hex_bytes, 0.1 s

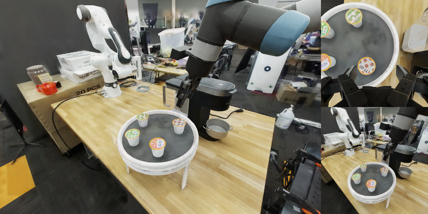R 77 214 407, -25 96 15, 54 1 84, 73. Camera 533, -2 51 86, 100 4 0

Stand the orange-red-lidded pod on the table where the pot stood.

80269387C8067E97B7251
